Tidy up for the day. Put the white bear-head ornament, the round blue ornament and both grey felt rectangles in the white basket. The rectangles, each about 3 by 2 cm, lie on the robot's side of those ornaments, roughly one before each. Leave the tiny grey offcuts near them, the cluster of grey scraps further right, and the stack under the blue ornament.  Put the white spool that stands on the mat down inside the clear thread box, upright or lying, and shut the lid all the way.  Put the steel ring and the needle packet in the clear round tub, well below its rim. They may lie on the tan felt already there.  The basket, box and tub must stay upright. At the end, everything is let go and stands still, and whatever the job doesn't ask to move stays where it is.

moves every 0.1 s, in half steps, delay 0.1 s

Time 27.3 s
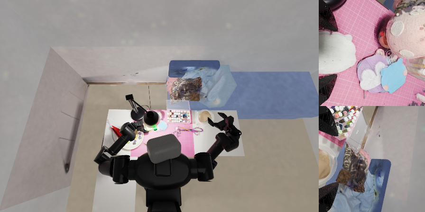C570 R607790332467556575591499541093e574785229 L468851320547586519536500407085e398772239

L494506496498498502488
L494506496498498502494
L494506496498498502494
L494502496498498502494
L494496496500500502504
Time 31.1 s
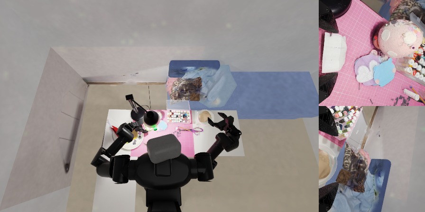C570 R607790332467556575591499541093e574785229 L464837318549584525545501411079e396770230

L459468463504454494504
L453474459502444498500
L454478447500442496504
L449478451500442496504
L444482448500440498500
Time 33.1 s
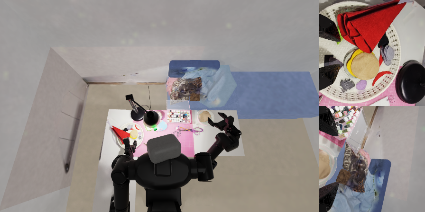C570 R607790332467556575591499541093e574785229 L429845279488586549598501522047e436759172

L504520494498498498540e464494502
L500508496500502500540
L504502498500502500538
L502500500500500500520
L502500502500500500508
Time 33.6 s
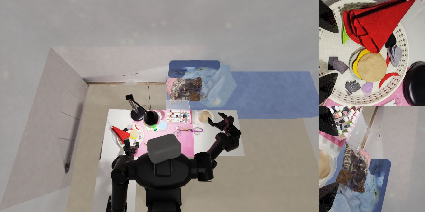C570 R607790332467556575591499541093e574785229 L430847278488587548597501522089e432758172

hold
hold
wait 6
L510484505502504500500
L519468509506510500500
L544466521512522497500e438478500
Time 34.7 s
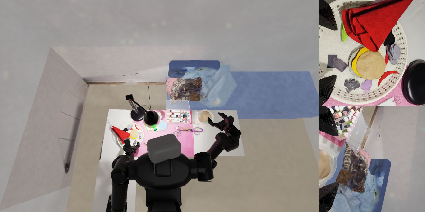C570 R607790332467556575591499541093e574785229 L432844279490586551598500519091e429758173

L566472530514532497500e419482511
L597486542518544499500
L620494552522550497500
L632502553522552497500
L630502555522552497500
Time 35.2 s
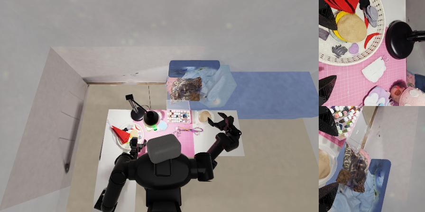C570 R607790332467556575591499541093e574785229 L455840291512575564598499482091e414759181

L632500555522552497500
L626498558524552496500e481552579
L624500556524550496500e492550583
L620502554524548498500
L599504547518540499500
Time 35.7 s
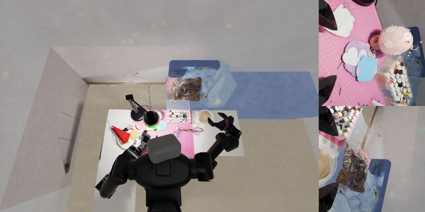C570 R607790332467556575591499541093e574785229 L487840306545561566581505441091e408770199

L577508541514532499500
L552510533508518499500
L536510524504510500500
L521506511
L506502504
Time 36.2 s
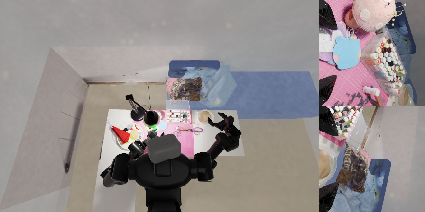C570 R607790332467556575591499541093e574785229 L500842313555556562570509430091e410777212

hold
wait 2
L506502506
L511504511
L517510519
L522514525
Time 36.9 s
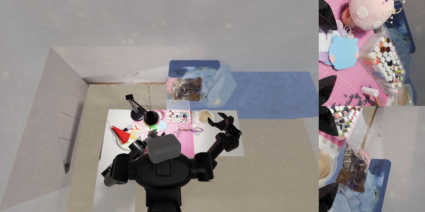C570 R607790332467556575591499541093e574785229 L502843315555556562570509429091e412779214

L524518524
L522520525
L517518517
L511512513
L506510506
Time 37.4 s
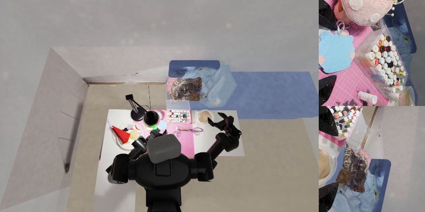C570 R607790332467556575591499541093e574785229 L506847320555556562570509429091e417782218

L502508502
L496500494500500500483
L491492491500500500483
L489490489500500500468
L487490491500498500476
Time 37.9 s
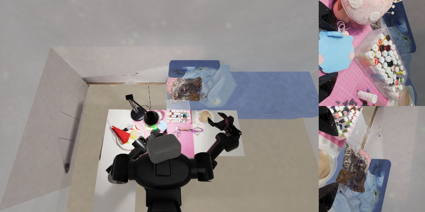C570 R607790332467556575591499541093e574785229 L506846319556555562570509429075e417782218

L487490493500498500464
L489492493498500502468
L487500491496500502460
L485508487496500504465
L483522483494500504460
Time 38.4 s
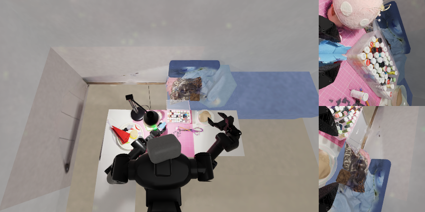C570 R607790332467556575591499541093e574785229 L505843318555555562570509429031e415781217

L496502496500500500469
L498500500500500500482
L496502498498500500491
L496502498498500500491
L496500500500500502491
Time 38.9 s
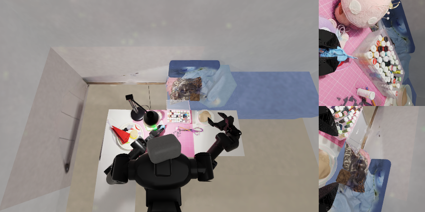C570 R607790332467556575591499541093e574785229 L504843318556555562570508429010e414780216

L496494498
L496486496
L493474492
L491466491
L494476494
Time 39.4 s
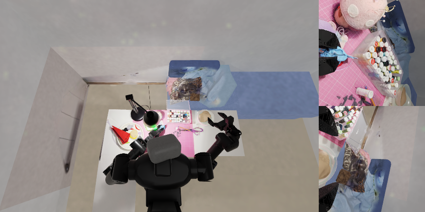C570 R607790332467556575591499541093e574785229 L503839316555556562570509429010e413779215

L498492498
Le505502492
hold
hold
hold
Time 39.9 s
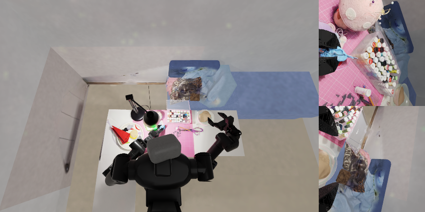C570 R607790332467556575591499541093e574785229 L503838316555556562570509429010e412778213

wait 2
L481488489500496498491
L464478478500492498491
L429482459498482498491
L404486444498472496491
L385496434496470498491
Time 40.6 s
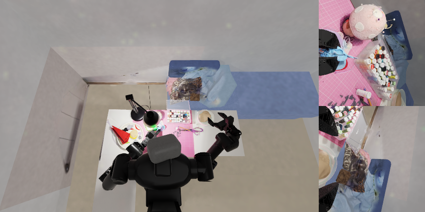C570 R607790332467556575591499541093e574785229 L490833310548554569579507439010e408771202

L379502430496470498491
L373502430498470498491e485410401
L373504428496470498491e498408408
L371504428494468498491
L371504430496468498491
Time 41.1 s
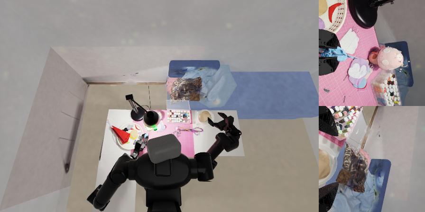C570 R607790332467556575591499541093e574785229 L460832294530554578593503463010e404751180

L379506432496470498491
L385508436496470498491
L408514448496476498491e532458462
L427524457496480500491e532478472
L452526473498488500491
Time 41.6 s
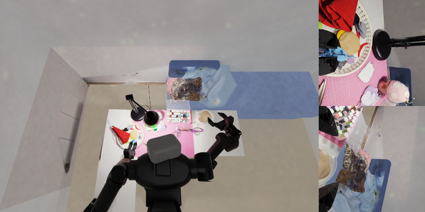C570 R607790332467556575591499541093e574785229 L435834280513556582599500485010e407737170

L471530482498494500491
L485520493500496500540
L496506500502498500540
L502500500500500500536
L502500500500500500517
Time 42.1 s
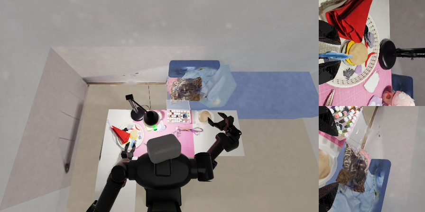C570 R607790332467556575591499541093e574785229 L431837278510556582599500488045e410738168

L502500500500500500506
hold
hold
hold
hold
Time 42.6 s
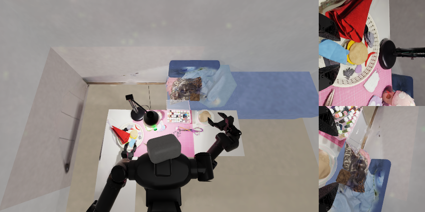C570 R607790332467556575591499541093e574785229 L431837278510556582599500488050e409738169

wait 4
L511494515498508502500
L524488530494514502500
L533486548491532509509
L538492554487548513509
L545496571485558515517
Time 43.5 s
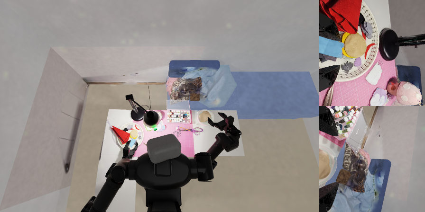C570 R607790332467556575591499541093e574785229 L438838284523565573595503467056e400741178

L554500583483560515513
L558498590485560517518e426558645
L560498588485562517513e443558664
L560500584483560515517
L552504583483558515512
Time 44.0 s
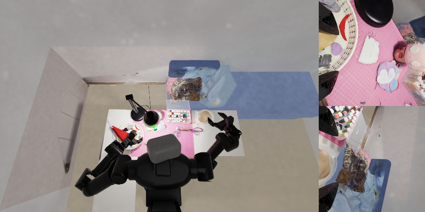C570 R607790332467556575591499541093e574785229 L452841302544580540564503423079e384751211

L545506569487548513513
L538510560491538511508
L535514542494522506505
L530516532498512502500
L519512513498506500500
